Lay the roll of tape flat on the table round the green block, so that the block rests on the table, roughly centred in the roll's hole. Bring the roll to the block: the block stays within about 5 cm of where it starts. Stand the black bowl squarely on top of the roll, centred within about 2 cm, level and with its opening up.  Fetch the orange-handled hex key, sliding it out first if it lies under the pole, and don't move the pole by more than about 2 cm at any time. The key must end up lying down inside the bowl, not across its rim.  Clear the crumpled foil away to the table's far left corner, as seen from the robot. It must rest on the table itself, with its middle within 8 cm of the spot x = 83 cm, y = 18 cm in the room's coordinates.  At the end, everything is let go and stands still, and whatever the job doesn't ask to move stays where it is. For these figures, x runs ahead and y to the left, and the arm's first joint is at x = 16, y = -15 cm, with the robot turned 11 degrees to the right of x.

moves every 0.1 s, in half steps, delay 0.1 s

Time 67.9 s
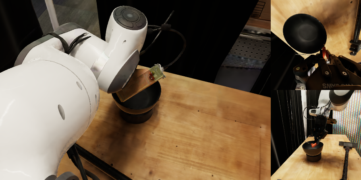C552 R480662384485596525419502442014e461559260

R545544495494508501490
R524554497494504501490
R512554501
R506548503
R502532502
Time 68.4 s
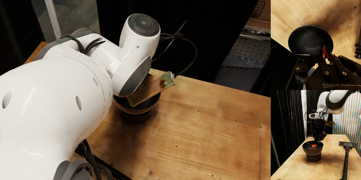C552 R487670383486597522416500446014e463560265

R498526500
R496520500
R494520499
R494522497
R492516495
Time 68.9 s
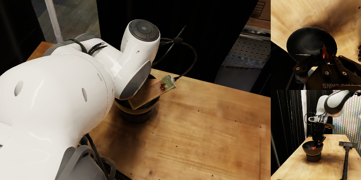C552 R488675384487597521416500446014e463561268

R492518495
R492518495
R491516493
R491512493
R491508493
